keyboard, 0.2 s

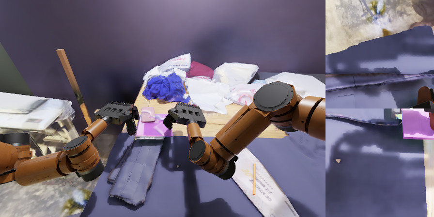R 54 521 552, -42 91 2, -59 -25 -77, 61, tips -95 -72 150, -110 -133 153, -89 -154 147, -37 -90 43, -19 -109 35. L -168 528 542, 23 97 -9, -37 17 91, 101, tips -89 63 157, -138 166 149, -117 189 141, -37 90 43, -18 109 35. Base. Camera 601, 0 60 80, 100 0 0

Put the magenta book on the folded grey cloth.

R> x1 L> x1 B -10 1 0.1
